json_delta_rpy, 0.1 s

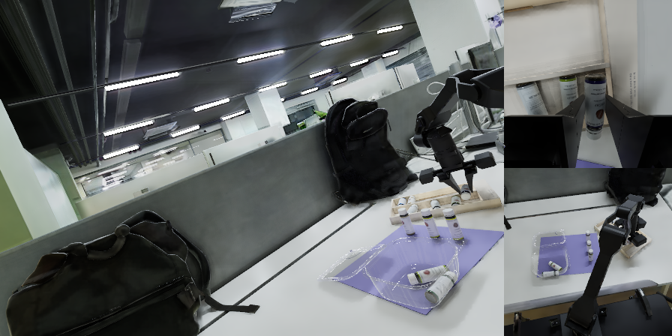R 375 -318 48, -5 -10 -99, -95 -30 8, 20. Camera -24 583 398, 86 -51 -6, -49 -78 -38

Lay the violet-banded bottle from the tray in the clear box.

{"arm": {"position": {"x": 0.0, "y": 0.0, "z": 5.6}, "grip": 0.18}}
